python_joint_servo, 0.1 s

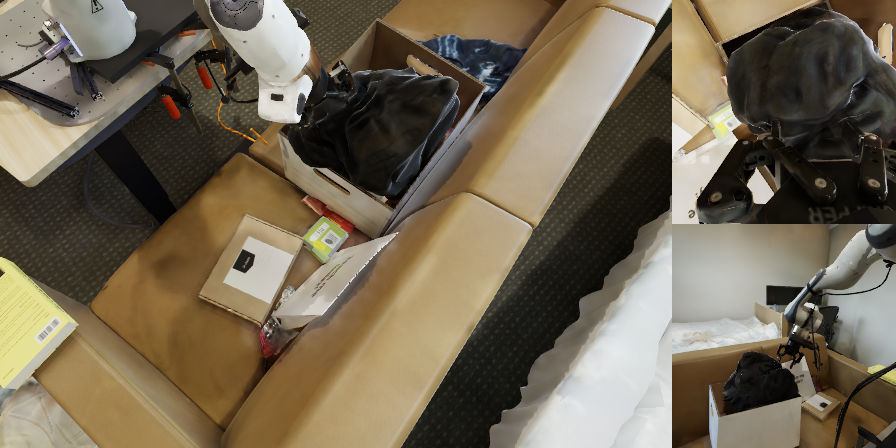R joints -22 27 25 -123 27 149 3, 584 83 390, 8 42 -90, 42 81 41, 69. Camera 920 -367 1029, -26 37 -89, 81 58 0
arm.servo_j([-0.388, 0.474, 0.428, -2.140, 0.479, 2.597, 0.047])
arm.gripper.move(0.069)

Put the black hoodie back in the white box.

arm.servo_j([-0.425, 0.338, 0.425, -2.177, 0.474, 2.482, 0.064])
arm.gripper.move(0.070)
